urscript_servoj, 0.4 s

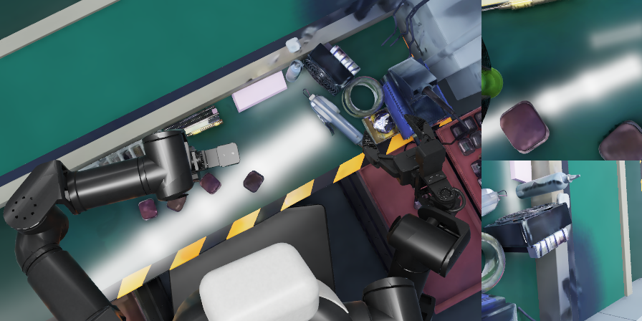R joints 19 -7 -27 -153 19 70 60, 377 -337 208, 78 22 -58, 27 -96 0, 92. L joints -72 39 -88 -121 60 86 -8, 328 116 63, 1 -6 -100, -100 -10 0, 22. Camera 263 4 1422, 5 -1 -100, -11 -99 0
servoj([0.3239, -0.1149, -0.4796, -2.6664, 0.3306, 1.2172, 1.0517]) # right
rq_move(0) # right
servoj([-1.2641, 0.6730, -1.5380, -2.1066, 1.0538, 1.4987, -0.1464]) # left
rq_move(195) # left

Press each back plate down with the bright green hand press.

servoj([-1.2619, 0.5749, -1.5286, -1.9748, 1.0557, 1.5015, -0.1380]) # left
rq_move(224) # left
